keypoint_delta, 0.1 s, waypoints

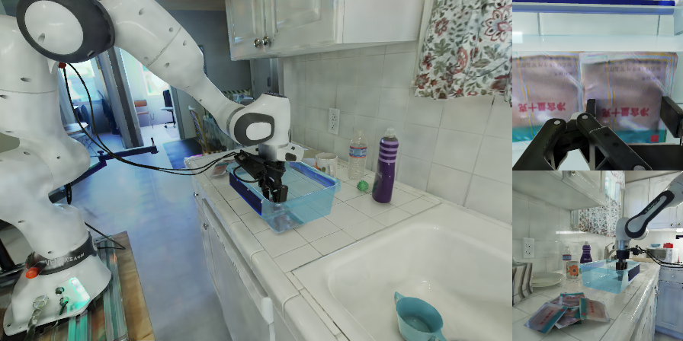R 19 415 705, -8 100 4, -45 -7 89, 65. Camera 438, -3 38 92, 100 7 0

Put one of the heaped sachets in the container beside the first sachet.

R500507501502497501511504485
